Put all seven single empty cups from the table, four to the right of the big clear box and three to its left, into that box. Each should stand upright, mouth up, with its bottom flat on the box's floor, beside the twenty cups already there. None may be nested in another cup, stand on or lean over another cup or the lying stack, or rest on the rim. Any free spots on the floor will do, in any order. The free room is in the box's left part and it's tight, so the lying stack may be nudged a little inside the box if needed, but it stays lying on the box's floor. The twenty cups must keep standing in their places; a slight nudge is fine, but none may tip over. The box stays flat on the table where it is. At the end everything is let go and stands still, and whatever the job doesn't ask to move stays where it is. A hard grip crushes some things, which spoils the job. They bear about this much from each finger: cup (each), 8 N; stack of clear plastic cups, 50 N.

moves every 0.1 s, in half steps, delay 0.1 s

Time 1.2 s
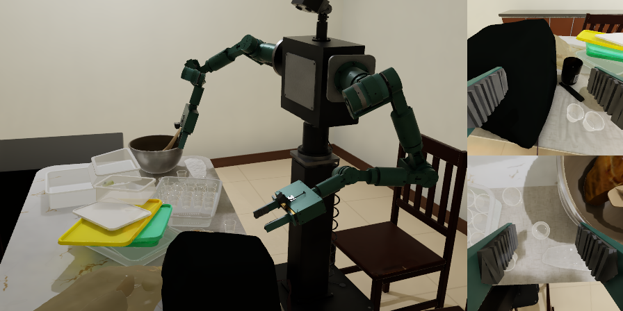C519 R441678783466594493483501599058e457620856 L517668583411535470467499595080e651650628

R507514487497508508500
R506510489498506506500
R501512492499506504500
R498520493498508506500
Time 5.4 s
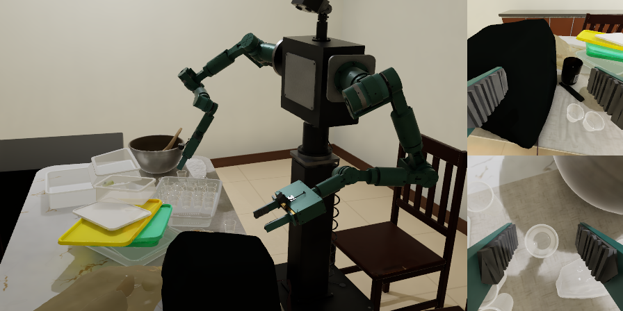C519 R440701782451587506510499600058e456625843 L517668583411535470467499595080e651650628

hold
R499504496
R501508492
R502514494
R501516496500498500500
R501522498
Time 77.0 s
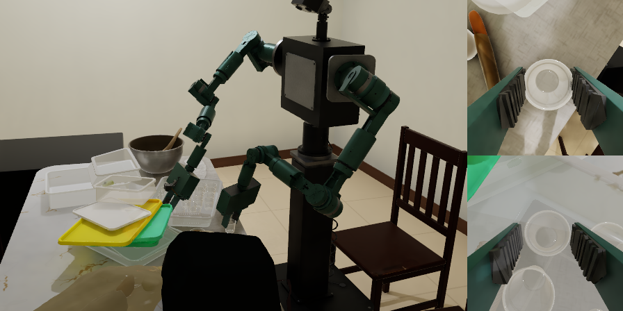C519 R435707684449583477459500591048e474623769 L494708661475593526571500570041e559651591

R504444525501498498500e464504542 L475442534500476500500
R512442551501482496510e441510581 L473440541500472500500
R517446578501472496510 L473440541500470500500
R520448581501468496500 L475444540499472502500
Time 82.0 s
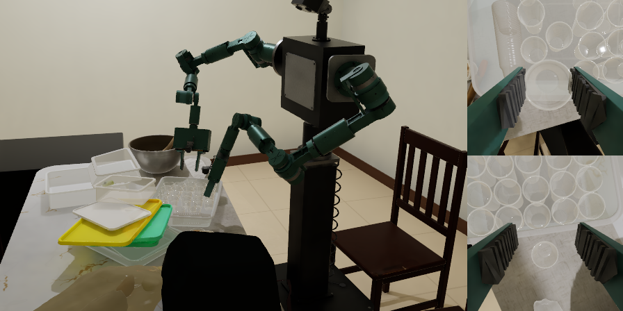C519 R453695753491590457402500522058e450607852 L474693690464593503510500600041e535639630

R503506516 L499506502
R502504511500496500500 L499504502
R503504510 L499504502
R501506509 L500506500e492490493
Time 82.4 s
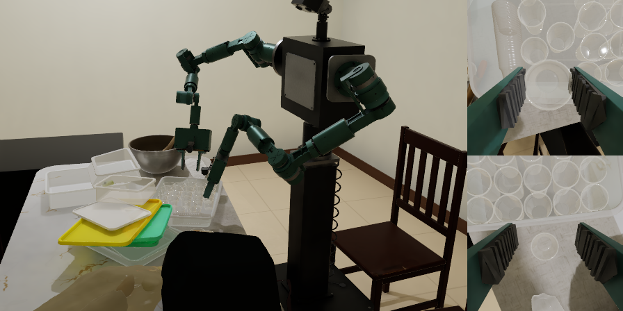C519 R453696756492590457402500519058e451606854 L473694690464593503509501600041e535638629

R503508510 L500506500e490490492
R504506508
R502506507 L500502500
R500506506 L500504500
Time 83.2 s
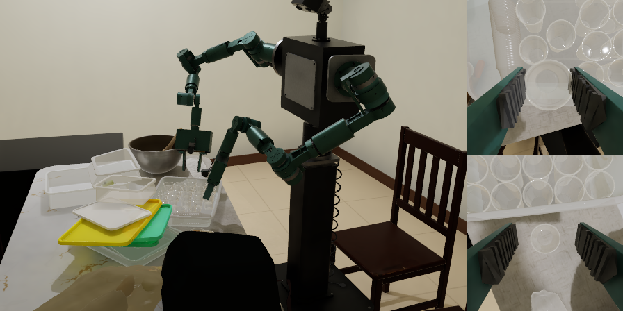C519 R454698759492590458402500519058e452606856 L474696690464593503509501600041e534637628

R500504500
R500506500
R500506500 L500502500
R499504502
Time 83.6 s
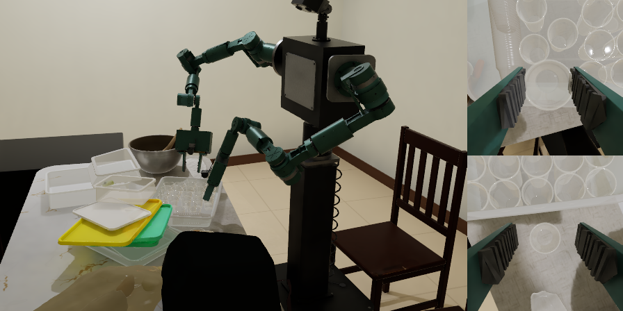C519 R454699759492590458402500519058e452606856 L473697690464593502509501600041e533636627

R501504503 L500502500
R500506500 L500504500
R500506500 Le491490495
R500504500 Le489488494
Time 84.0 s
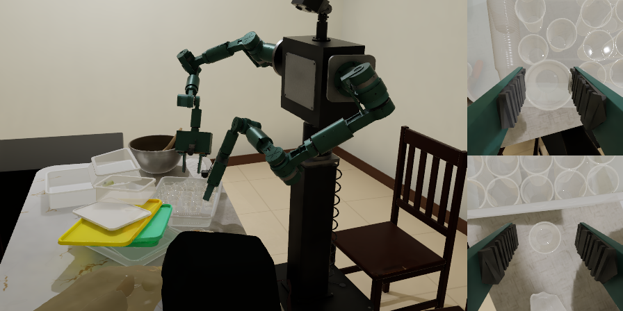C519 R454700759492590458402500519058e452607856 L473697690464593503509501600041e533636627

R500504500 L500502500
R500504500
hold
hold
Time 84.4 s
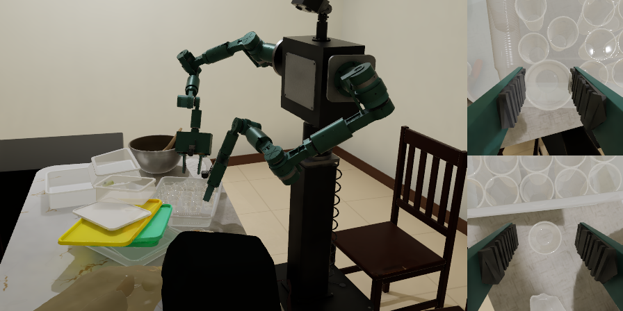C519 R454701759492590458402500519058e452607856 L473698690464593502509501600041e532635626

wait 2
R502506501 L500508500499498502500
R504510501500498500500 L498512499
R502514501 L500518500
R500518500 L500522500
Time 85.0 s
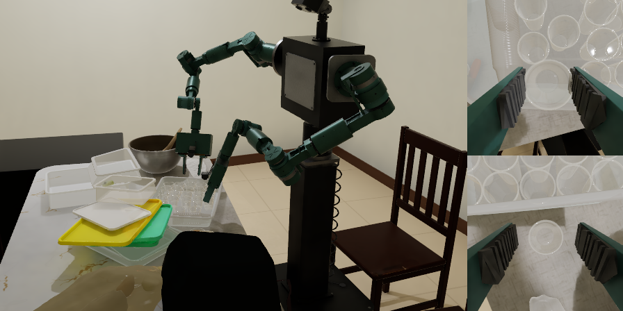C519 R454703760492590458402500518058e452608856 L473699690463593502508501600041e532636627

R500520500 L500526500
R502520501 L500528500
R500522500 L500528500
R500514500 L500516500
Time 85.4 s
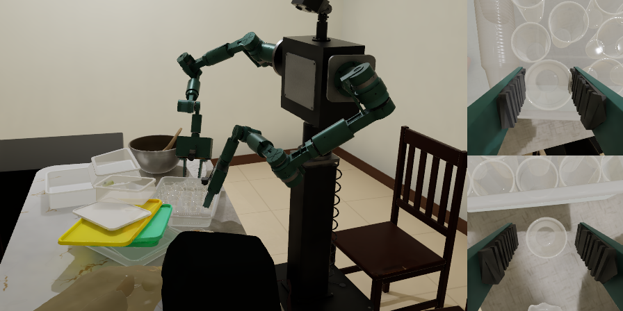C519 R454707760492590458402500518058e453610856 L473705690463593502508501600041e534637627

R503510499 L501514503
R500512500 L499518504
R500510500 L499514502e493492502
R500508500 L499508502e492490499
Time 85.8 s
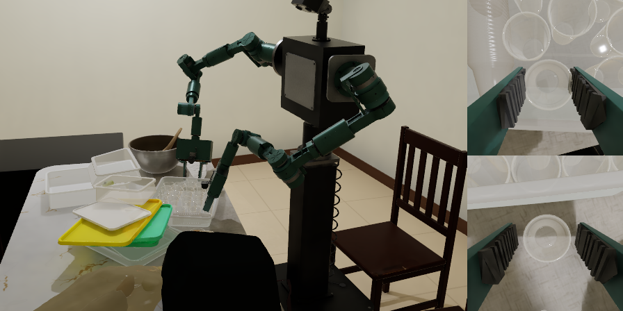C519 R454710760492590458402500518058e453612855 L473709690463593502508501600041e535638628

R500506500500500500487 L498504499
R500502500500500500487 L500504500
R500500500500500500488 L500502500500498500507
R500500500500500500492 L500500500500498500507
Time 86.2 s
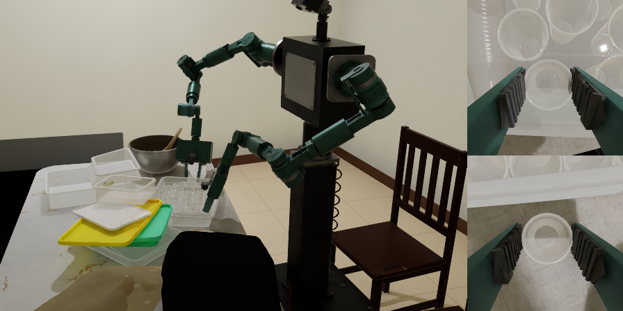C519 R454711760492590458402500518045e453612855 L473709691463593502508501600043e534637628

hold
hold
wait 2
R500484500 L500484500
R500468500 L501466498
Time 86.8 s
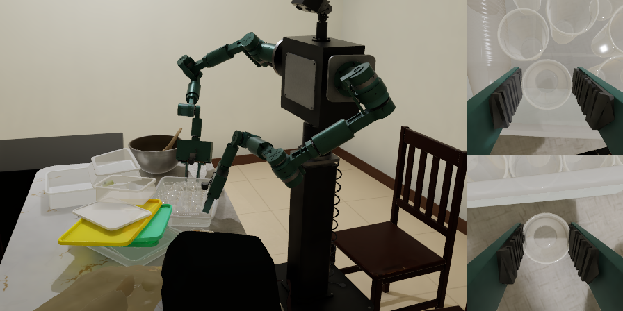C519 R455710760492590458402500518041e453612855 L473709691463593502507501600048e534637628

R500450500 L501450498
R498436499 L500438500
R497432490 L517434481
R495434483 L536434460
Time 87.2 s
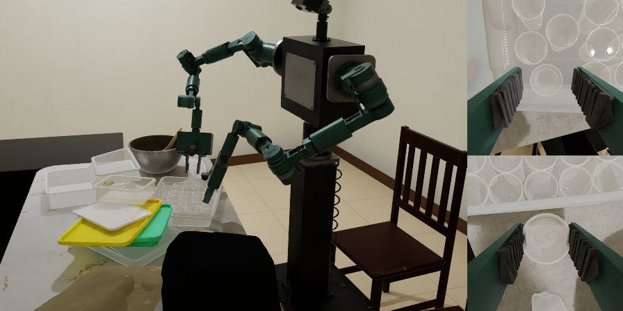C519 R455699759493590458402500518041e452607856 L474698690463593502508501600048e531634625

R490442462500498500500e488494479 L543444452500500500532
R488450443500496500500e485506459 L544454448498500499532
R493462449 L536464460500500500523
R495472460498498499500 L528474470500500500511
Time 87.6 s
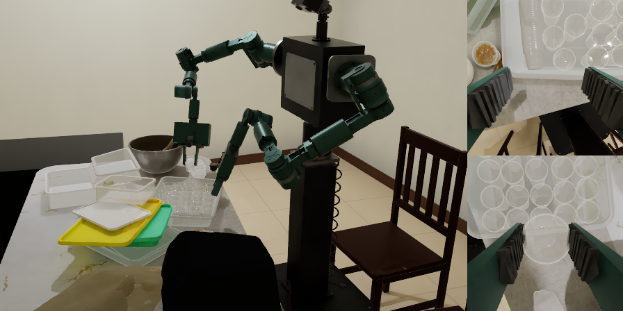C519 R453688751493590458401500516041e449605851 L482686681462593502508501600074e531634616

R497486478 L512488483
R499496496 L503498497
hold
hold
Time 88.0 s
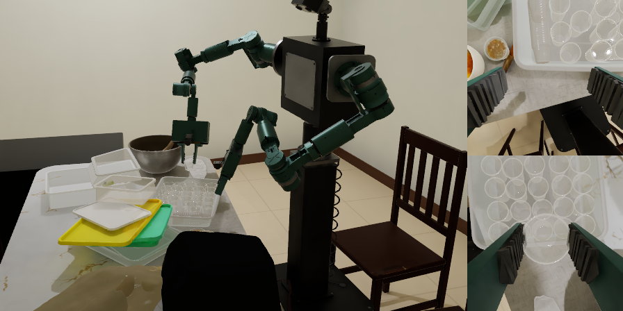C519 R453685747494590457401501516041e448605847 L485683677463593502508501600080e531634613

R498502487 L504498495
R496504475500498500500 L507498492
R495502473 L507500492
R495502473 L508500490
R497502471 L508500490
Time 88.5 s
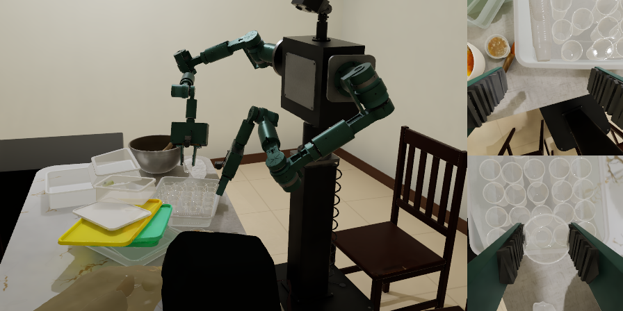C519 R452686743494590457401501515041e447607844 L487683676463593502508501600080e532635611

R497504471500498500500 L508500490503502499500
R495504473 L508498490
R496502475 L507500492
R496502475 L507502492
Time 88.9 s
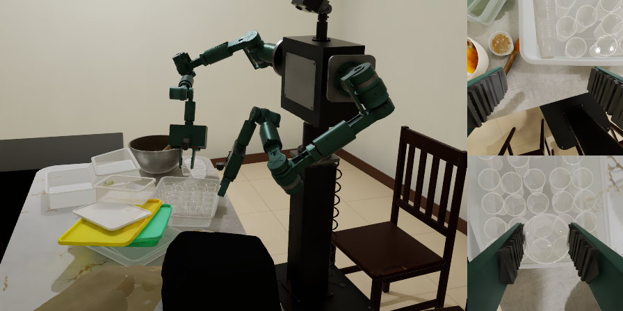C519 R451687737494590457401501514041e447609838 L488683674463593503508500600080e533635608

R497504473499498502500 L508500490
R497504473 L510500491
R497504473 L510500491
R495502473500498500500 L508500490
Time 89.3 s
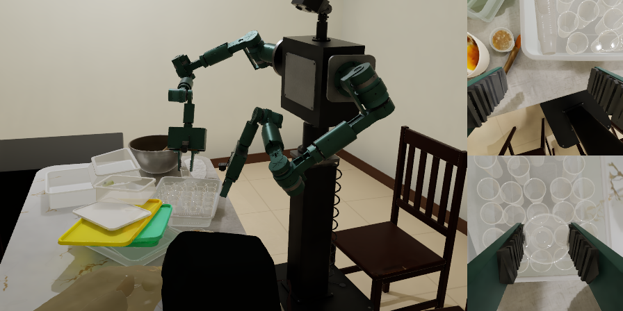C519 R450688731494590457401500513041e446610833 L490683672463593503509500600080e534636607

R496502471 L508500490
R496502471 L508500490
R497504473500498500500e505518474 L510500491
R499502485e505514485 L506500496
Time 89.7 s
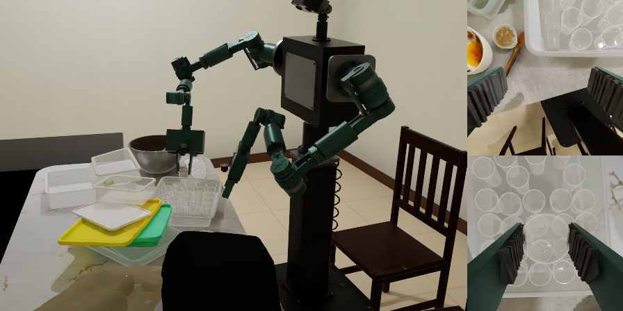C519 R449688725494590457401500512041e447612827 L492683670463593503509500600080e535637605

R500502483 L504502495
R496504475 L507500492
R495504473500498500500 L508500490
R497504473 L508500490
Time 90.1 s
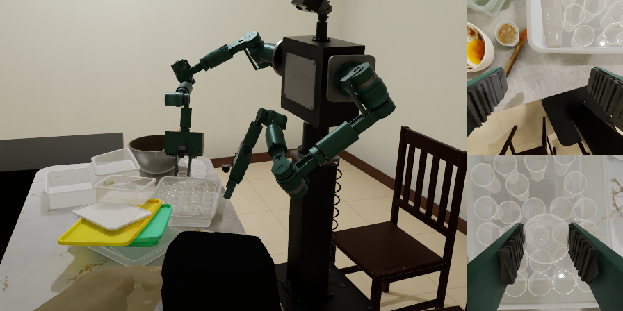C519 R448689721495590457401500511041e447614823 L493683669463593503509500600080e536637603

R497504473 L510500491
R497504473500498500500 L510502491e511512498
R497502471 L508502490e513514498
R496502471 L508500490
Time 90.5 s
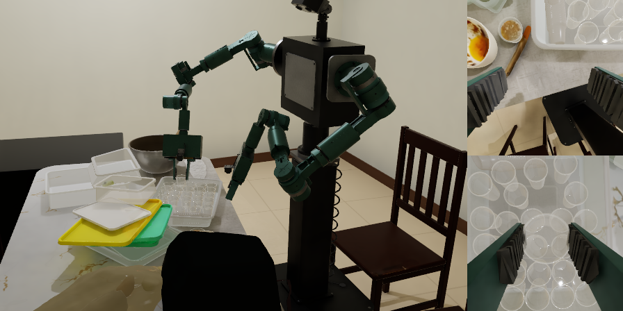C519 R447690715495590457401500510041e448615817 L495683667463593503508500600080e538639602

R497502484 L506500496
R497502484 L506500496
R496504475500498500500 L507500492
R497504471 L508502488
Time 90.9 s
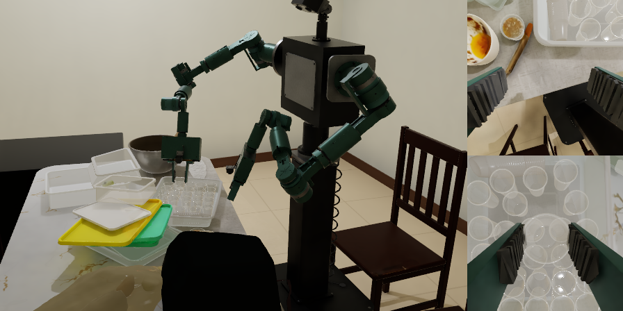C519 R447691711496590457400500510041e449616813 L497683665463593503509500600080e539640601

R497504471 L508500490
R497504473500498500500 L508500490
R498502476 L507500492e513512500
R497502478e509512480 L507500492e514514503
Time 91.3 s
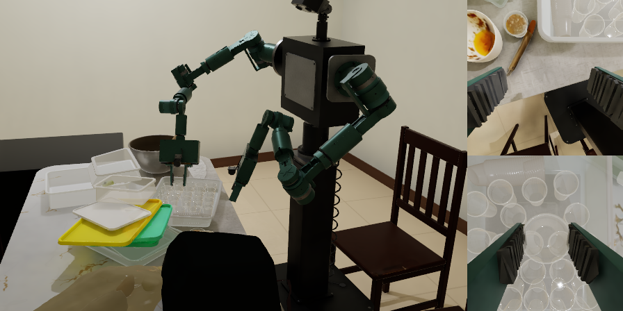C519 R446692705496590457400500509041e450617807 L498683663463593503508500600080e540640599

R498502480e511514481 L509502493
R498502480 L506500494
R499504485500498500500 L504500495
R498504487 L503500497
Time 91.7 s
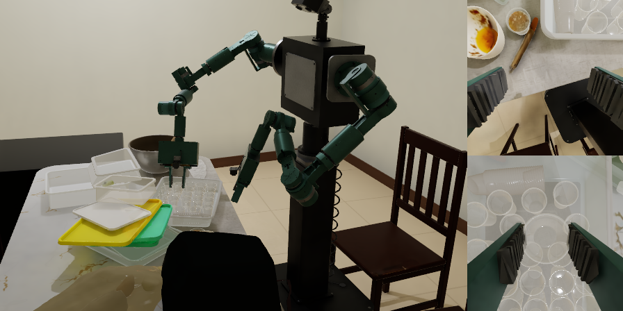C519 R445692701496590457400500508041e452618803 L500683662463593503508500600080e543642599

R500506489 L504500495
R500506489 L504500495e511512506
R499504491 L503500497e512512508
R499504491 L505502498
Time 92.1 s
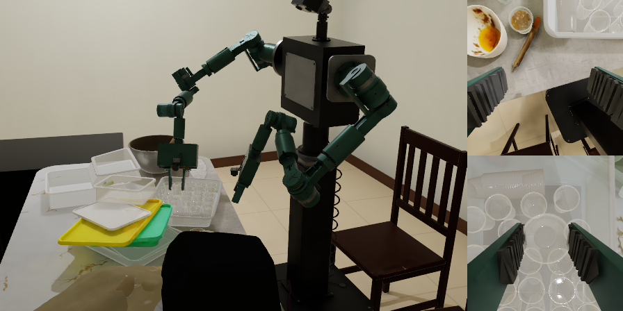C519 R445693699496590457400500508041e453619801 L500683660463593503508500600080e544643598

R499504491 L503502497
R498502493 L503500497
R498502495
R499504497 L501500498
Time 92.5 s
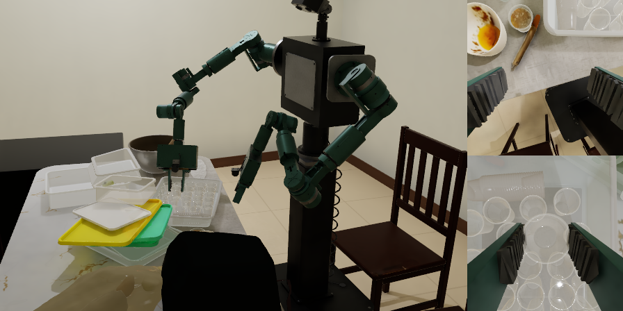C519 R444694697496590457400500508041e453619799 L501683660463593503508500600080e545644599

R501506498 L501500498
R501504498 L503500499e509512510
R500504500 L503500499e511514510
R498504499
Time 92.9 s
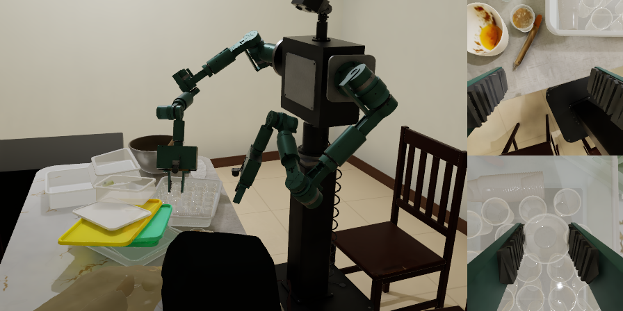C519 R444695697496590457400500508041e454620798 L501683660463593503508500600080e546645599

R500506500 L503500499
R501504498
R501504498 L501500498
R501504498 L501500498
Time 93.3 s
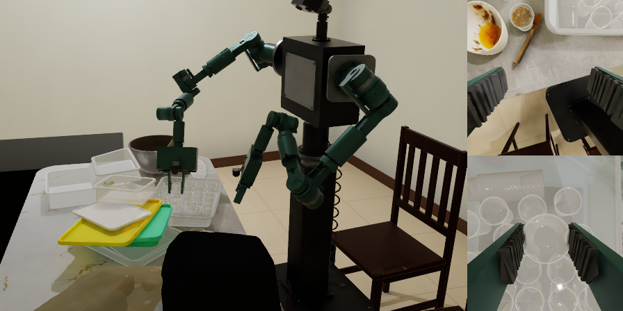C519 R444696696496590457400500508041e454620798 L502683660464593503508500600080e547646599

R500504500 L501500498e509510510
R500504500 L503500499e511512510
R498504499 L504502499
R498504499
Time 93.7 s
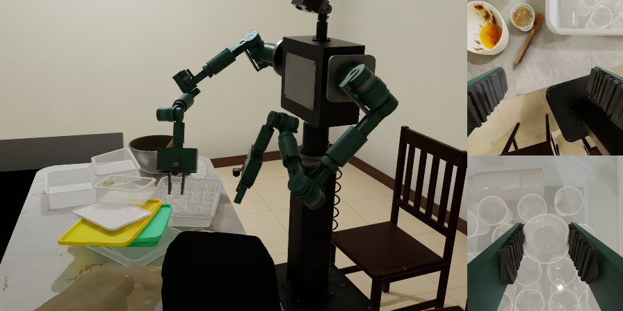C519 R444697696496590457400500508041e454620798 L502683659463593503509500600080e548647600

hold
hold
hold
Le507508509
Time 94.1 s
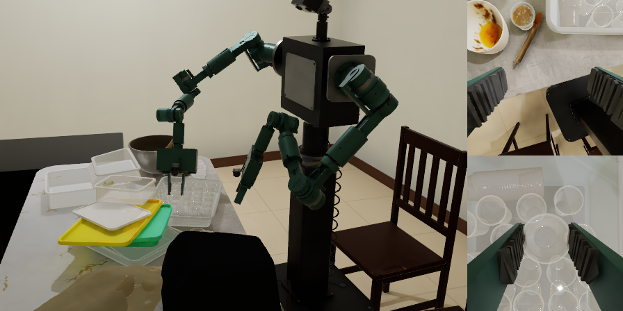C519 R444697696496590457400500508041e454621798 L502683659464593503508500600080e548647600

Le506508508
hold
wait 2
R502506501
R504514499
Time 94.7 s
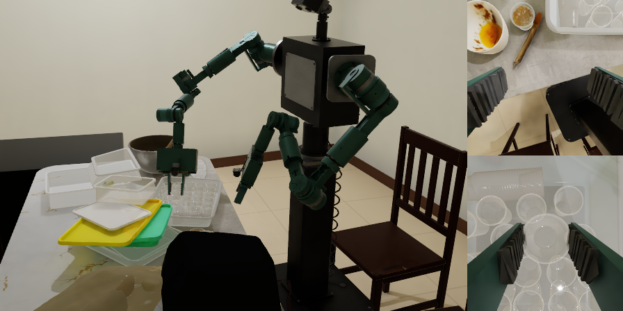C519 R444698696496590457400500508041e454621798 L502683659463593503509500600080e549648600

R504520501
R502522501
R500526500
R500526500
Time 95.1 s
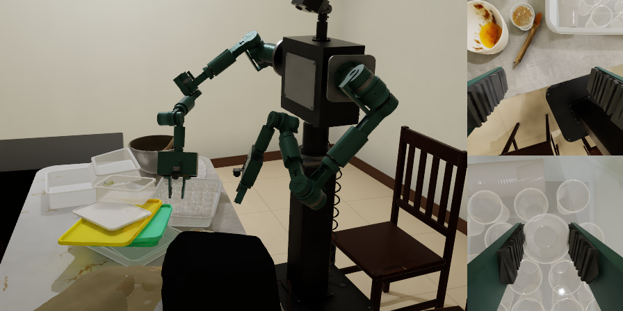C519 R445702696496590457400500508041e456623798 L502683659463593504509500600080e549648601

R502528501
R502518501
R500514500
R500518500
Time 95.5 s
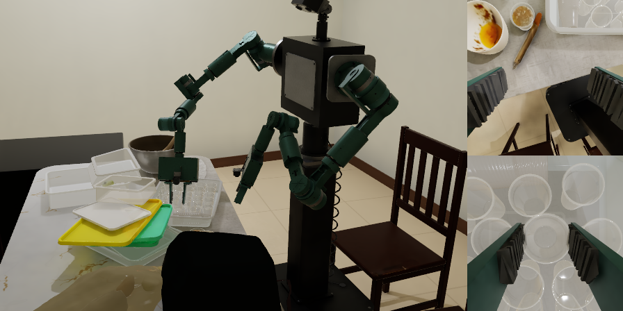C519 R445707696496590457400500508041e457625797 L502683659463593504509500600080e549648601

R500514500
R500508500
R500504500
R500504500
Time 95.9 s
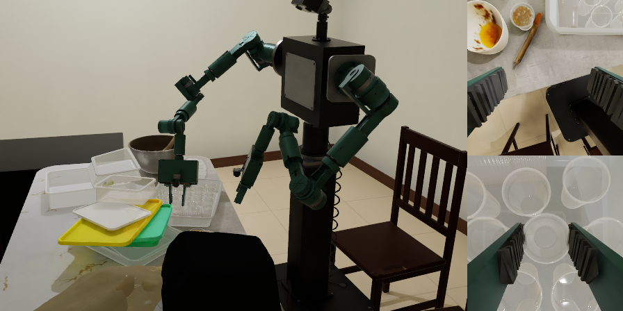C519 R445709696496590457400500508041e458626797 L502683659463593504509500600080e549648601

R500502500499500497507
R500500500499500497507
hold
hold
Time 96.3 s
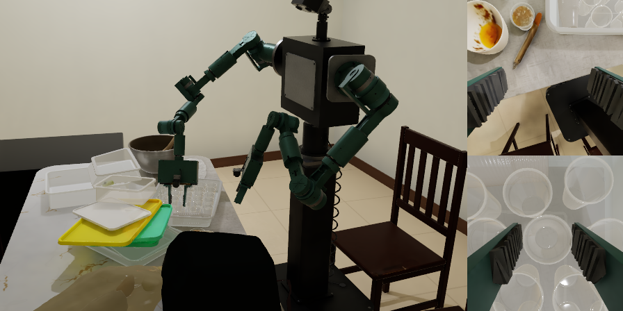C519 R445709696497590456400501507048e458626797 L502683659463593504509500600080e549648601

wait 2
R500484500
R500468500
R500452500
R499440502
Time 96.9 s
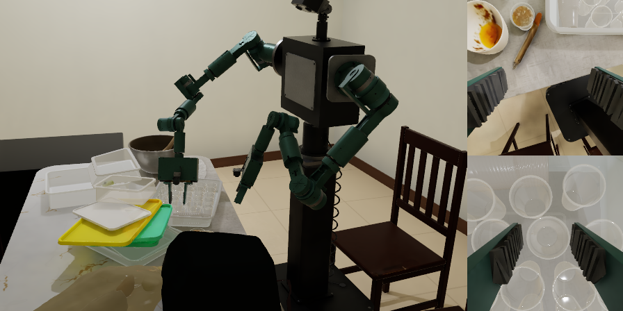C519 R445705696498590457400501508048e457625798 L502683659463593504509500600080e549648601

R509436522
R520434545e479488552
R527438561499498502532e481492565
R530444572499500502532
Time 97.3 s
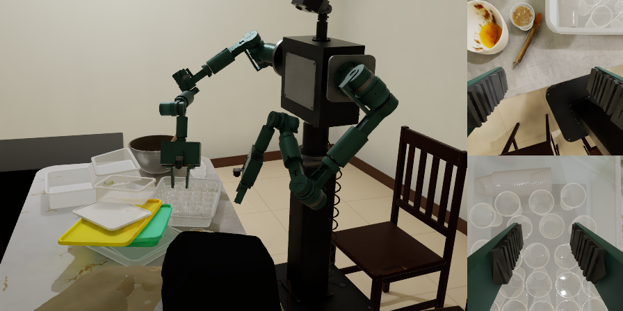C519 R449690702498590456400501507052e452620805 L502683659463593504509500600080e549648601

R528454570502500501523
R525458562502500501512
R519466549
R514474537
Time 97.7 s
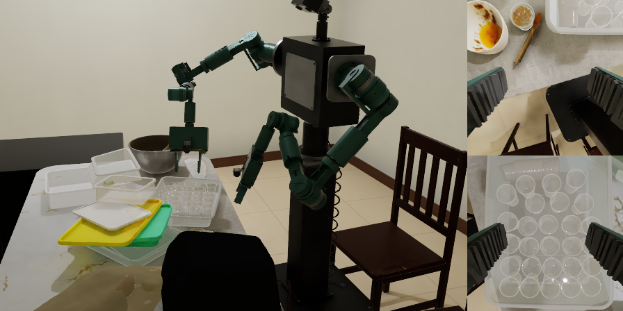C519 R455681716497590457400500508080e448616818 L502683659463593504509500600080e549648601

R506488519
R499498504
hold
hold
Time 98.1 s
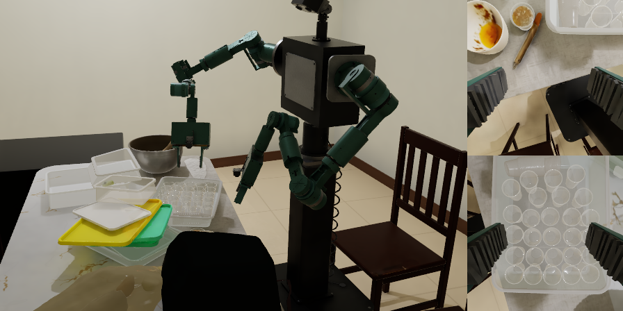C519 R456679720497590457400500508080e447615821 L502683659463593504509500600080e549648601

hold
hold
hold
hold
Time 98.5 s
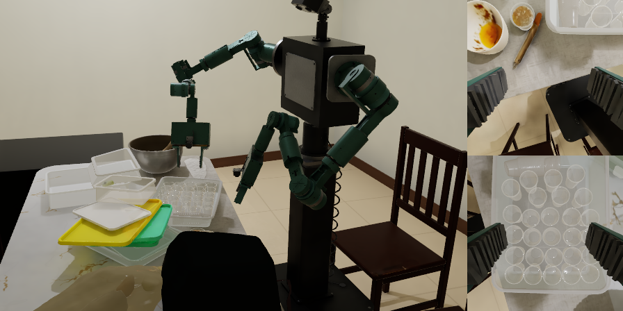C519 R456679720497590457400500508080e447615821 L502683659463593504509500600080e549648601

hold
hold
hold
hold
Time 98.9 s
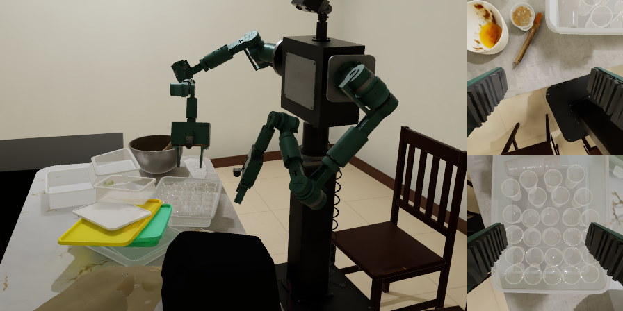C519 R456679720497590457400500508080e447615821 L502683659463593504509500600080e549648601

hold
hold
hold
hold
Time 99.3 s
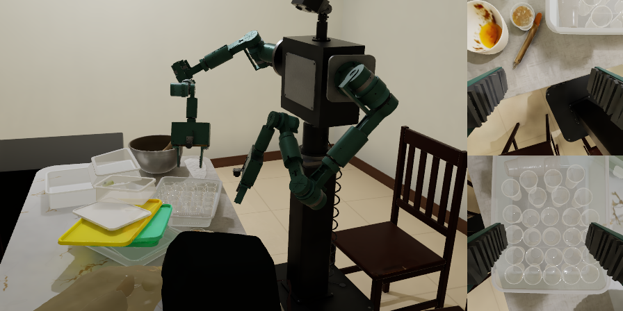C519 R456679720497590457400500508080e447615821 L502683659463593504509500600080e549648601

done
